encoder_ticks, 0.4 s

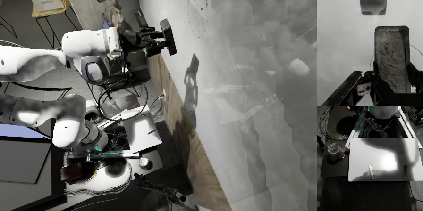R joints -16 -55 19 -160 -7 191 23, 469 53 650, 99 -9 -11, 9 100 1, 45. Camera 277 -404 1019, 17 47 -87, 94 -33 0
1870,1425,2263,222,1965,4221,2304,45

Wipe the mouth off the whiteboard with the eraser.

1902,1362,2254,203,1991,4010,2339,6
